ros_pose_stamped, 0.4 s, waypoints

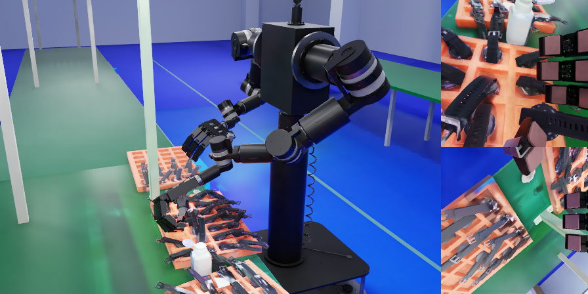R 325 -243 163, 14 75 -64, 99 -8 12, 80, tips -30 89 162, -5 172 196, -9 197 172, -7 217 144. L 582 208 75, 43 -31 -85, -49 -87 7, 37, tips -23 -98 158, -25 -143 158, -39 -155 128, -37 -172 100. Camera 940 1680 945, -32 -88 -34, -94 34 0
right_pose: {position: {x: 0.3251, y: -0.2426, z: 0.1631}, orientation: {x: -0.650, y: -0.632, z: -0.344, w: 0.245}}
right_gripper: {position: 0.0804}
right_thumb: {thumb_x: -0.0297, thumb_y: 0.0894, thumb_z: 0.1624}
right_index: {index_x: -0.0047, index_y: 0.1722, index_z: 0.1958}
right_middle: {middle_x: -0.0094, middle_y: 0.1970, middle_z: 0.1723}
right_ring: {ring_x: -0.0068, ring_y: 0.2167, ring_z: 0.1436}
left_pose: {position: {x: 0.5815, y: 0.2080, z: 0.0747}, orientation: {x: 0.932, y: -0.238, z: 0.256, w: 0.101}}
left_gripper: {position: 0.0370}
left_thumb: {thumb_x: -0.0233, thumb_y: -0.0979, thumb_z: 0.1578}
left_index: {index_x: -0.0251, index_y: -0.1433, index_z: 0.1584}
left_middle: {middle_x: -0.0387, middle_y: -0.1550, middle_z: 0.1279}
left_ring: {ring_x: -0.0374, ring_y: -0.1724, ring_z: 0.1005}

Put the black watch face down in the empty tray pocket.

right_pose: {position: {x: 0.3252, y: -0.2428, z: 0.1629}, orientation: {x: -0.650, y: -0.632, z: -0.344, w: 0.245}}
right_gripper: {position: 0.0802}
right_thumb: {thumb_x: -0.0295, thumb_y: 0.0896, thumb_z: 0.1621}
right_index: {index_x: -0.0051, index_y: 0.1718, index_z: 0.1955}
right_middle: {middle_x: -0.0096, middle_y: 0.1969, middle_z: 0.1721}
right_ring: {ring_x: -0.0072, ring_y: 0.2163, ring_z: 0.1434}
left_pose: {position: {x: 0.5812, y: 0.2081, z: 0.0707}, orientation: {x: 0.931, y: -0.238, z: 0.256, w: 0.101}}
left_gripper: {position: 0.0366}
left_thumb: {thumb_x: -0.0230, thumb_y: -0.0981, thumb_z: 0.1576}
left_index: {index_x: -0.0250, index_y: -0.1431, index_z: 0.1582}
left_middle: {middle_x: -0.0390, middle_y: -0.1546, middle_z: 0.1276}
left_ring: {ring_x: -0.0377, ring_y: -0.1720, ring_z: 0.1002}
